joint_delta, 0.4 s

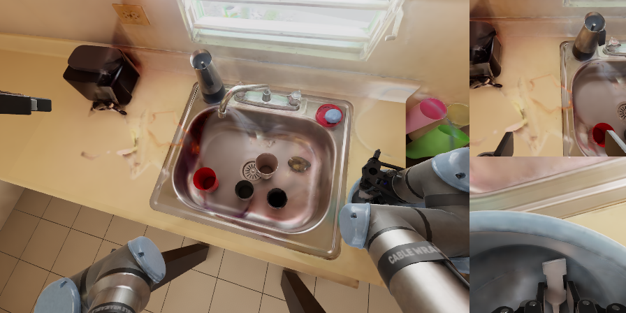R joints -81 -100 -130 -39 90 -67, 438 -374 159, 0 0 -100, 97 -24 0, 25. L joints -45 -52 -111 -85 71 41, 371 364 569, 49 1 -87, 0 -100 -1, 88. Camera 268 -69 823, 29 20 -94, 25 -96 -12

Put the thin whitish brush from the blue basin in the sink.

R500536514450500504475
